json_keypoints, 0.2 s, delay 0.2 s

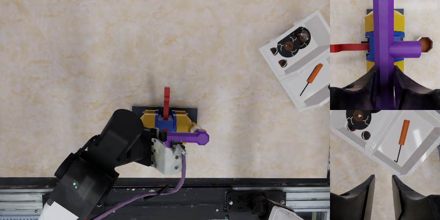R 388 -432 188, 51 -6 -86, -35 -93 -14, 28. L 267 33 193, -2 -67 -75, -100 3 -1, 24. Camera 401 23 783, -11 -3 -99, 0 -100 3
{"right": {"points": [326.5, -425.0, 291.1, 396.0, -409.7, 191.5, 379.4, -454.3, 184.7]}, "left": {"points": [269.2, 112.8, 282.5, 245.1, 33.7, 192.8, 289.2, 32.3, 193.1]}}

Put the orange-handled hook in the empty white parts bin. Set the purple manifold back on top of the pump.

{"right": {"points": [321.2, -420.2, 300.8, 392.7, -401.8, 203.1, 377.5, -447.9, 195.7]}, "left": {"points": [269.2, 112.8, 282.5, 257.2, 33.3, 192.9, 277.1, 32.7, 193.0]}}
